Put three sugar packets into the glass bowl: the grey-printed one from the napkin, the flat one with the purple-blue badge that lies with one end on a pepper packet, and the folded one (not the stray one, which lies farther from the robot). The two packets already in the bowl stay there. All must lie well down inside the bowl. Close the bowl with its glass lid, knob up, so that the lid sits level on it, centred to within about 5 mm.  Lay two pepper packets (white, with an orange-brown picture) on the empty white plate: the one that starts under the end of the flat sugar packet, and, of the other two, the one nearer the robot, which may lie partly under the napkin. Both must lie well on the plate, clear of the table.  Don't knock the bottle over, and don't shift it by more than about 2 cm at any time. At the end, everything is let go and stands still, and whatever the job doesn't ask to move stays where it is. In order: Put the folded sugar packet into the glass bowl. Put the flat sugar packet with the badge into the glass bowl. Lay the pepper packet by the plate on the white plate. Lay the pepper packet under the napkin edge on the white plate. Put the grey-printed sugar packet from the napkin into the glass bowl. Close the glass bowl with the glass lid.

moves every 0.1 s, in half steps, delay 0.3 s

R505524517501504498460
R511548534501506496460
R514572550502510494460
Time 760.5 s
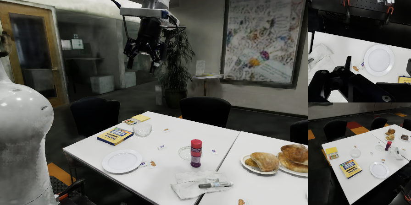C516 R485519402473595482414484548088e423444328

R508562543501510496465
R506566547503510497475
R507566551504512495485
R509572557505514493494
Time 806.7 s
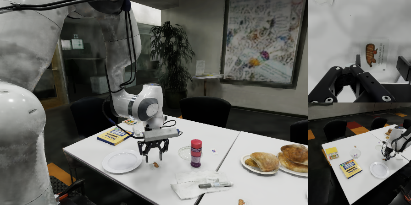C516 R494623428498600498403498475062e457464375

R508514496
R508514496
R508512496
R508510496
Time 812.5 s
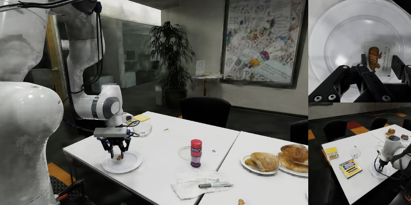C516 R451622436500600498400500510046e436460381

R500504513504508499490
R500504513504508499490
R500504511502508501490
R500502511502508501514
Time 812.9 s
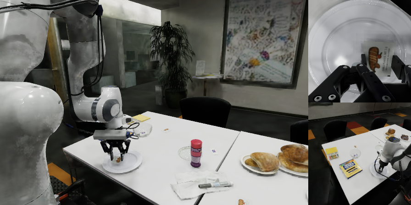C516 R451624436500600498401500510046e436462383

R502498513502508501512
R502496513503508499512
R502496513504508499500
R500494513504508499500
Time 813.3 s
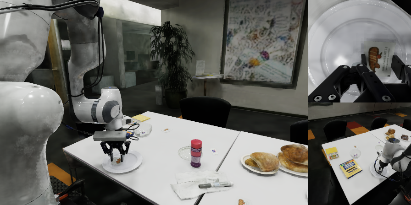C516 R451626436500600498400500510046e436463384

R498496510502506501500
R498496506
R497498503
hold
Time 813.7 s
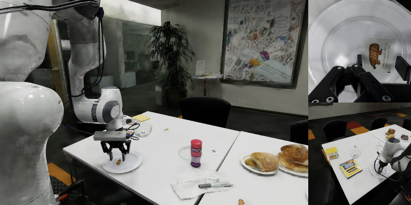C516 R451626437500600499401500512058e436463384

hold
hold
hold
hold
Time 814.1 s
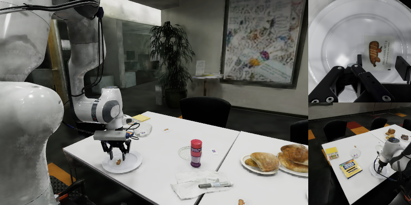C516 R451625437500600500401500513058e436463384

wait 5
R519464488500504500500
R537430479
R562424465500508500500
R579428452500508500500
R584444439
R586464433500504500500
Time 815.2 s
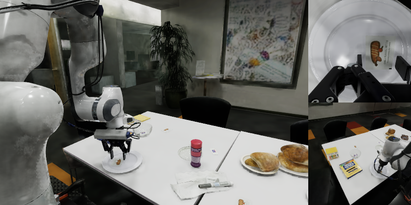C516 R453623437500600499401500516058e437461382

R584476432500504500500
R583484434500504500500
R584486437500504500500
R586486439503502499500
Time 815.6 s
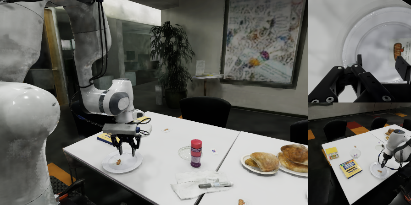C516 R464616432500600499402500521058e439457374

R586484439503502499500
R586484439503502499500
R585484441501504498500
R586484444
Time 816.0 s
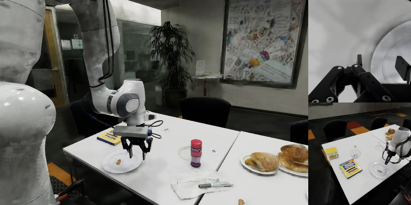C516 R478616423499600499403499526058e444456371

R587484446500504500500
R589484447
R593486449500504500500
R593488449500504500500
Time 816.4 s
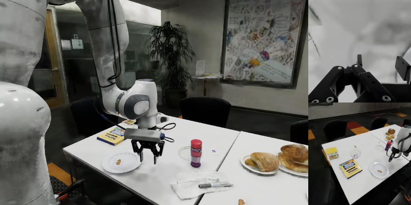C516 R489615416499600499404500529058e448456368

R593490449500504500500
R592494450500502500500
R594498451500502500500
R595500449500502500500
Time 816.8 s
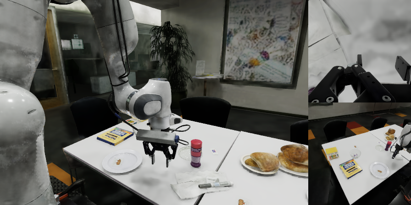C516 R503614407499600499406499534058e452456364

R595502449500504500500
R597504450
R597504450500504500500
R597504450
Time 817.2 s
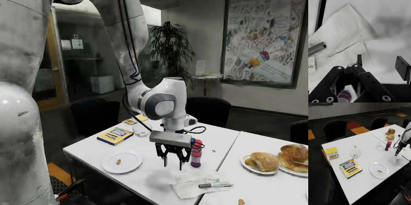C516 R516612400499600500407499537058e456457361

R597504448498504499500
R599504449498504499500
R597504448498504499500
R599506449500504500500
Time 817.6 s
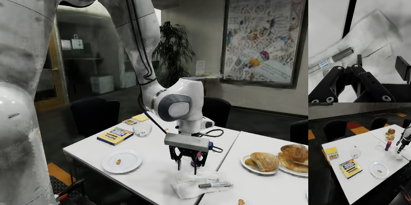C516 R527612394499600500409499541058e460459360

R600506447
R600506447499502502500
R601508445497504501500
R599508449
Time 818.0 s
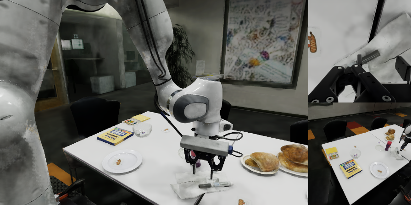C516 R539611387499600500411499545058e465461358

R592510452498502499500
R573510463
R563516466500500500500
R555518471
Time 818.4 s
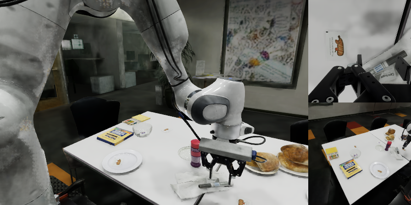C516 R554611378498600500413499549058e472465356

R550520473500500500500
R545518476
R538518478
R533514478
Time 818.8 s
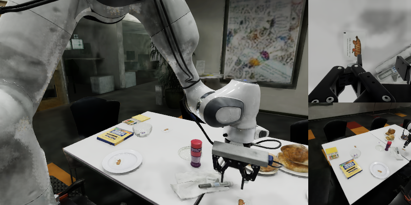C516 R561612375498600500414499551058e476469356

R531514479
R531512479
R530512481498498499500
R526510482
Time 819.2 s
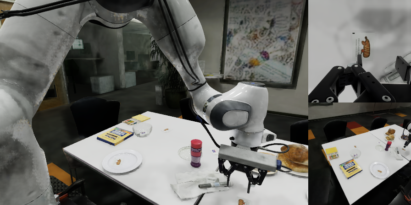C516 R565614373498600500415498552058e479472355

R521508484
R516506485
R514506486
R512504485
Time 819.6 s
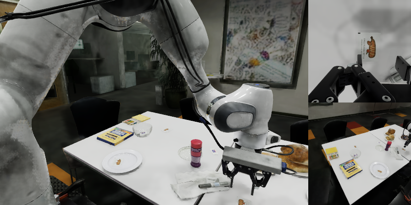C516 R568614371498600500415498552058e480473355

R510504489
R507504492
R503502497
hold
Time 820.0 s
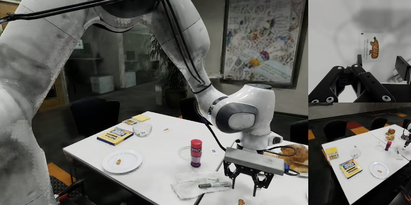C516 R569615370498600500415499552058e481474355

hold
hold
hold
R498520499
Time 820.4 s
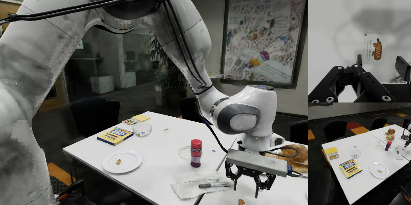C516 R570615369498600499414499551058e482475356

R497538497
R498546495
R501550496
R507546498
R511540500
R512528502
R512522502502502494500
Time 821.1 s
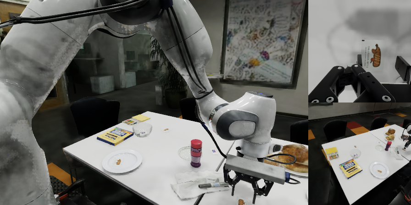C516 R568621369496600499414497551058e483477356

R511518504502502494500
R511516504502502494500
R511516504
R511514506
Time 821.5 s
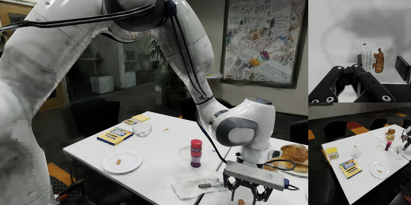C516 R568625368496600498414498551058e485480357

R509512505
R509510505
R509510505
R509508505
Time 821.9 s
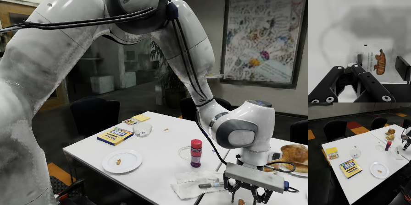C516 R568627368496600498414498552058e486481357

R509508505
R509508505
R509508505
R509506505
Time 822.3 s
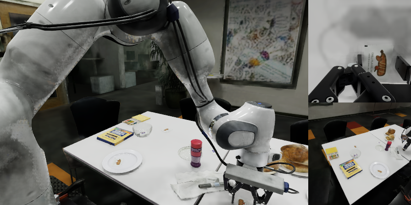C516 R568628368496600498414498552058e486482357

R509504505
R508502507504502495491
R506502506504502495491
R505502504503500497493
R498504506
R498504506503500499488
R498504506501500498488
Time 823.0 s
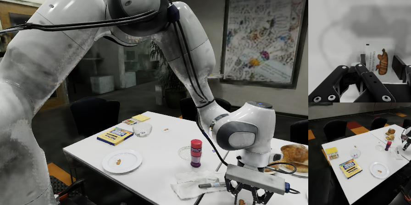C516 R569628368497600498415499552049e486482357

R496504505501500498491
R494506504501500498493
R495506502500500500493
R494504498500500500493
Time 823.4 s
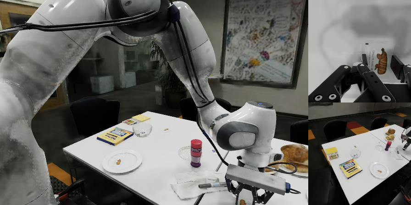C516 R570628368498600499415499552044e487482357

R492504497
R492504497
R492504497
R492504497
R492504497
R492504497
R492504497
R492504497
R492504497
R492504497
R492504497
R492504497
R492484497
R492464497
R473432511500498500490
R451400523500496500490
R423400536499494502490
R402414543497492501490
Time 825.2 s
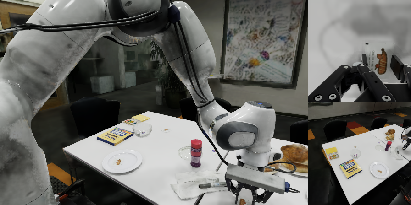C516 R570627369499600500415499552044e486481357

R389434543497494503490
R410456525495498502490
R413468522496498501490
R417474523
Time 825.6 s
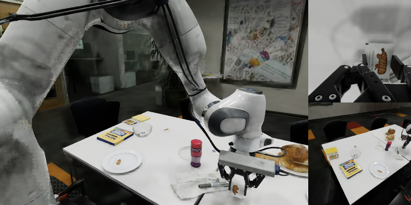C516 R566618375500600502413499549044e481474357

R410478531494498498490
R427476525
R424476528497498497490
R421474529
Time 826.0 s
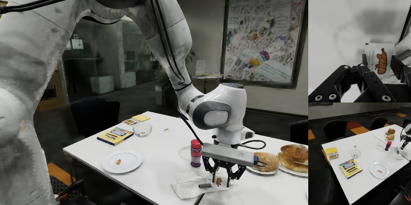C516 R552615382498600501411497546044e474468359

R414474533497498497490
R430474524
R428474527
R425474530497500497490
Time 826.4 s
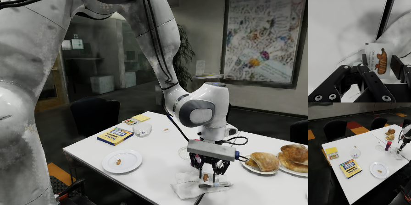C516 R542616388498600501410498544044e469465361

R416476533497498497490
R432476524
R428476527
R426476529499500496490
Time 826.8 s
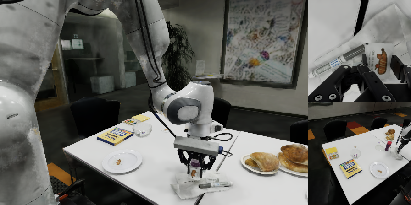C516 R534615394498600500409498542044e465463362

R418476534499498496490
R434478525
R430476528
R428476529499500497490
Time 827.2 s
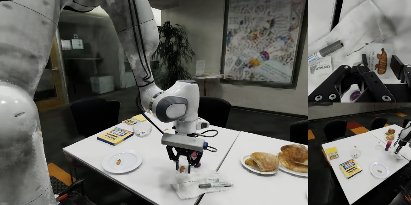C516 R522615401498600500408498539044e461461364

R419476535499498497490
R435478526
R433478527
R430478528499500496490
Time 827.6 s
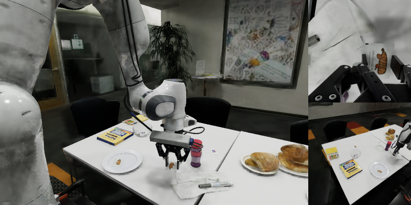C516 R514615406498600500407498538044e457459365

R421478535499498496490
R435478527
R432478529
R432478531499500497490
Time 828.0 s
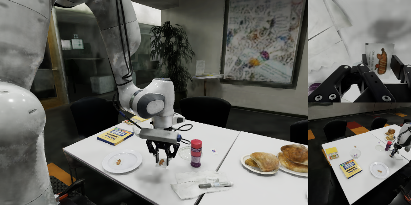C516 R503614413498600500406498535044e452458367

R423480536499498497490
R439480527
R437480528
R434482529499500496490
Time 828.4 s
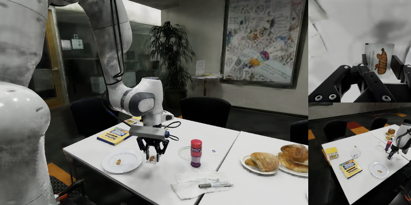C516 R492614419498600500406498533044e449457368

R426482535
R440482525499500496490
R437488526499498496490
R437492528
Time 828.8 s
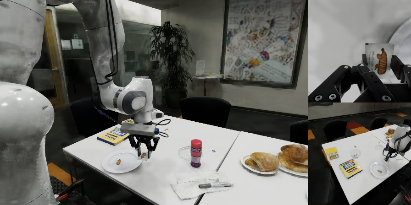C516 R483614425498600500405498531044e445456370

R439494527
R442510526501500498490
R452522521501500498490
R465530515499500497490
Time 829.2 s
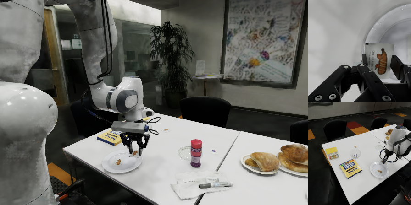C516 R473614431499600500404499528044e442456372

R480536508
R489536507
R497532508
R504526508
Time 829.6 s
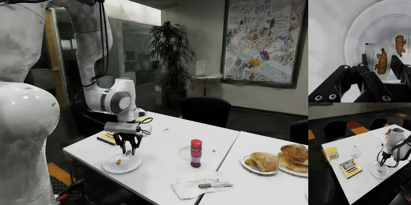C516 R465616434499600500404499526044e440458375

R505522508
R505520508
R505514508
R504512508
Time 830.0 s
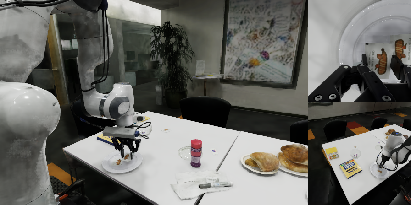C516 R463621434499600500403499526044e441460379

R504510508
R504508508
R504508508
R504506508501502498514
